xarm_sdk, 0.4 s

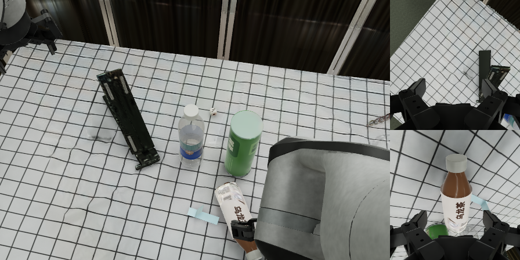R 336 -95 83, 31 41 -86, -45 86 25, 85. L 491 369 328, 19 15 -97, 62 -78 0, 85. Camera 81 -12 864, 50 8 -86, 16 -99 0
right.set_servo_cartesian([336.1, -94.9, 83.4, 163.6, 27.0, -159.8])
right.set_gripper_position(849)
left.set_servo_cartesian([491.0, 368.7, 328.1, 179.9, -13.9, 38.6])
left.set_gripper_position(848)

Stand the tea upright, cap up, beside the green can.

right.set_servo_cartesian([341.3, -84.6, 64.6, 163.4, 27.0, -160.0])
right.set_gripper_position(850)
left.set_servo_cartesian([491.1, 368.8, 328.2, 180.0, -13.8, 38.6])
left.set_gripper_position(850)
